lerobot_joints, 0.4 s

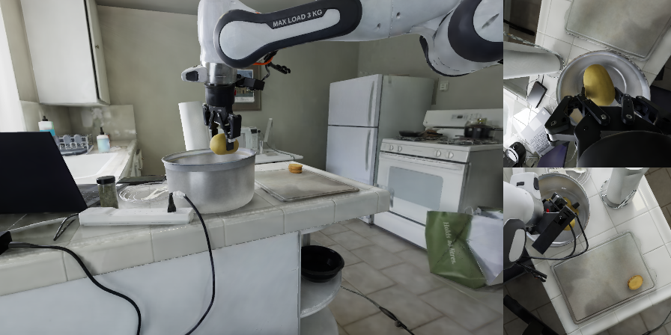R joints 19 45 4 -51 -19 104 -60, 772 225 161, 24 -20 -95, -96 7 -26, 68. Camera 219 692 243, 67 -71 -21, -73 -68 -3
{"j1.pos": 19.3, "j2.pos": 44.6, "j3.pos": 3.6, "j4.pos": -50.6, "j5.pos": -19.4, "j6.pos": 104.1, "j7.pos": -60.1, "grip.pos": 77}

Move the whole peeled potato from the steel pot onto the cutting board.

{"j1.pos": 15.9, "j2.pos": 39.2, "j3.pos": 3.4, "j4.pos": -52.2, "j5.pos": -17.9, "j6.pos": 95.6, "j7.pos": -65.9, "grip.pos": 45}
